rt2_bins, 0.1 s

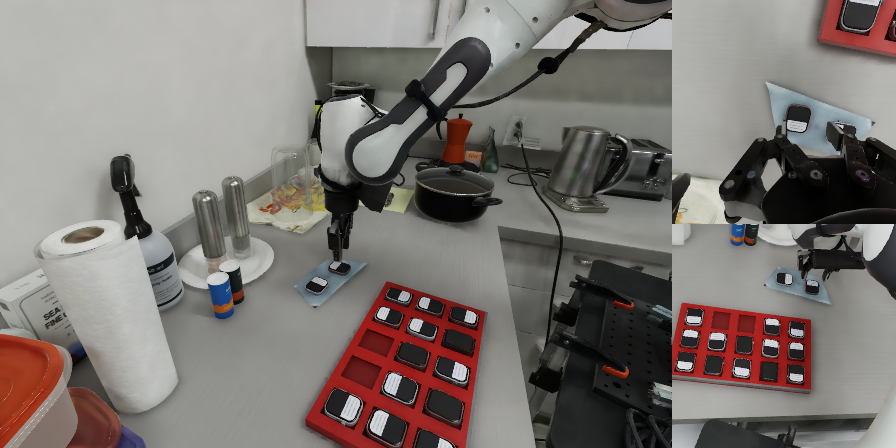R 649 145 62, -2 0 -100, -40 92 1, 56. Camera 248 645 483, 56 -67 -48, -76 -65 2

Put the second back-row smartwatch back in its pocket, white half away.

0 128 127 125 128 128 124 92
